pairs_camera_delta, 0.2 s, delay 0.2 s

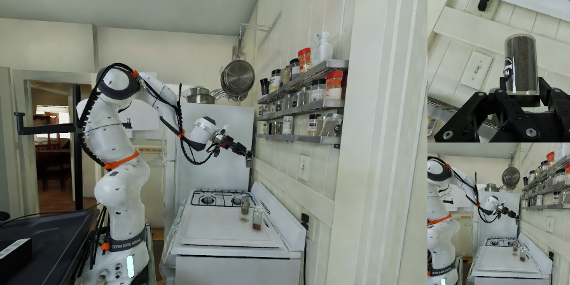R 193 72 782, 85 52 -12, -2 26 96, 43. Camera 506, 5 -100 -8

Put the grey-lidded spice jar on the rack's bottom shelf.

position x=+39 y=-104 z=-89 rotation rx=-16.8 ry=-5.8 rz=-3.5 grip=-39
